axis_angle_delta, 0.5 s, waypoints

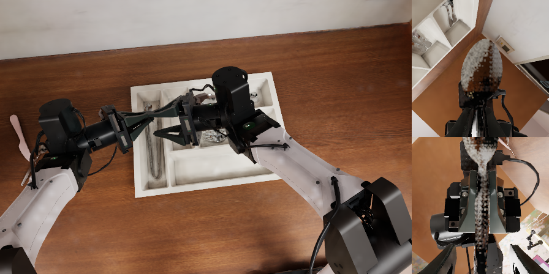R 387 86 219, 7 97 -21, -67 -11 -73, 43. L 423 111 181, 41 -88 -25, 68 11 72, 10. Camera 162 9 756, 32 -5 -95, -11 -99 1

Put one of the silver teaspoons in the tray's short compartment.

right position: 0.9 0.9 -0.6; rotation: -0.25 0.24 -0.94 1.6; gripper: 4.4
left rotation: -0.56 0.01 -0.83 0.1; gripper: 0.0
